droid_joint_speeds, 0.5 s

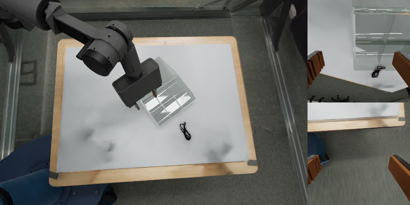R joints -109 -28 84 -67 93 -35, 407 -356 324, 22 35 -91, 88 -47 3, 68. L joints -41 82 -62 -95 69 -153, 461 98 100, 7 -33 -94, 98 18 1, 68. Camera 389 -33 727, 15 18 -97, 89 -45 5

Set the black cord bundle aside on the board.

[-0.89, -0.90, -0.84, 0.24, -0.96, -0.64, 0.00, 0.00, 0.00, 0.00, 0.00, 0.00, 0.00, 0.00]
